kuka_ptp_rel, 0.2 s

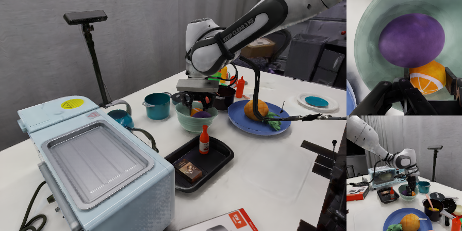R joints 0 43 0 -86 -3 129 63, 712 -4 59, -1 -4 -100, 88 48 -2, 50. Camera 312 577 498, 57 -62 -54, -74 -67 -1

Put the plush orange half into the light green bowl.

PTP_REL {A1 0.07, A2 -0.04, A3 -0.07, A4 -0.08, A5 -0.08, A6 0.02, A7 0.09}
GRIP(16.7)
